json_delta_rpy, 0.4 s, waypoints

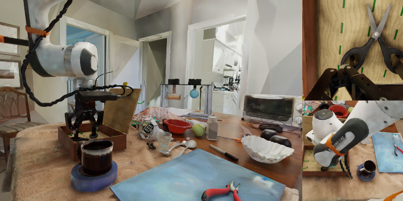R 382 200 35, -1 -2 -100, -100 -7 1, 60. Camera 166 -401 233, 68 73 -9, 74 -68 3

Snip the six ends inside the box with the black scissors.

{"arm": {"position": {"x": -0.2, "y": 3.2, "z": 4.4}, "rotation": {"roll": 0.6, "pitch": 0.8, "yaw": 35.2}, "grip": 0.72}}
